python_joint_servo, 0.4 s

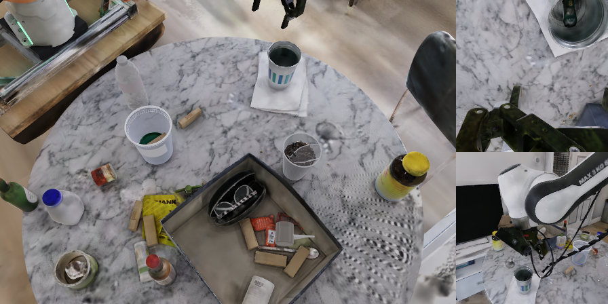R joints 43 27 -9 -98 -10 116 131, 535 328 252, -1 -26 -97, 100 -1 0, 88. Camera 914 -271 897, -29 34 -89, 76 65 0
arm.servo_j([0.758, 0.466, -0.153, -1.708, -0.172, 2.032, 2.280])
arm.gripper.move(0.088)

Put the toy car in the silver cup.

arm.servo_j([0.758, 0.471, -0.153, -1.698, -0.171, 2.027, 2.279])
